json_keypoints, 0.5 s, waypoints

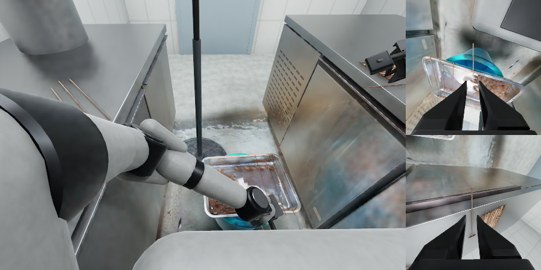R 538 -480 846, 46 -22 -86, 89 9 45, 21. L 306 -140 454, 18 -15 -97, -26 95 -20, 23. Base. Camera 68 59 1094, 70 -1 -71, -1 -100 0
{"right": {"points": [482.8, -453.3, 948.9, 519.4, -482.0, 836.4, 555.8, -478.4, 854.7]}, "left": {"points": [284.6, -121.8, 570.5, 300.9, -120.0, 449.7, 312.0, -160.3, 458.2]}, "base": [0.0, 0.0, 0.000]}

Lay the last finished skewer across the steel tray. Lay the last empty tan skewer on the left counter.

{"right": {"points": [488.3, -453.0, 939.0, 523.1, -480.8, 825.7, 560.2, -477.4, 843.8]}, "left": {"points": [285.4, -124.5, 549.1, 301.5, -121.5, 428.2, 313.3, -163.0, 436.7]}, "base": [-0.3, -0.2, 0.000]}
